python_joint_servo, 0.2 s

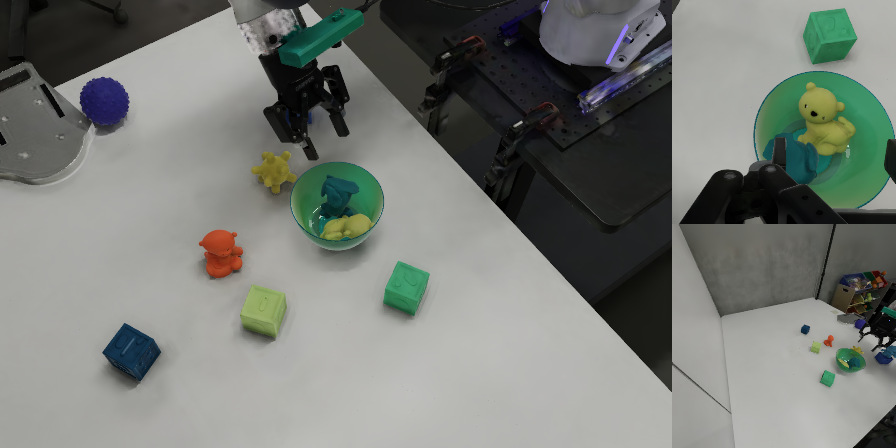R joints -51 34 31 -124 25 132 32, 490 -53 175, -5 63 -77, 96 24 14, 67. Camera 858 491 1042, -29 -42 -86, -82 58 0
arm.servo_j([-0.888, 0.585, 0.534, -2.167, 0.433, 2.299, 0.565])
arm.gripper.move(0.067)

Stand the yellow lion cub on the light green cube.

arm.servo_j([-0.848, 0.664, 0.531, -2.156, 0.436, 2.392, 0.531])
arm.gripper.move(0.068)
